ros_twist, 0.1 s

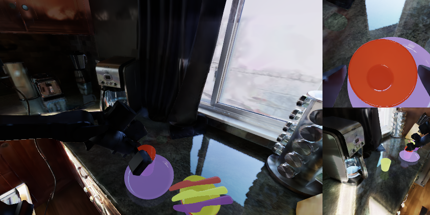R 365 -117 106, 64 -18 -75, -28 -96 -1, 85. Camera 139 -385 478, 68 57 -47, 65 -76 2

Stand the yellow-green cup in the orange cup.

twist: {linear: {x: 0.000, y: 0.000, z: 0.069}, angular: {x: 0.00, y: 0.00, z: 0.00}}
gripper: {position: 0.086}
